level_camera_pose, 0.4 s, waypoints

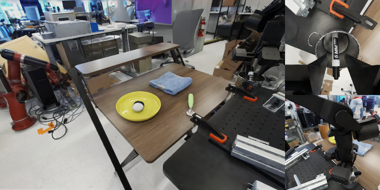R 439 260 516, 3 99 10, -92 -1 39, 37. Camera 371, -2 56 83, 100 4 0
R610565379503599510408499539037

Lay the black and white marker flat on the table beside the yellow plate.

R610570380503600508408499539037
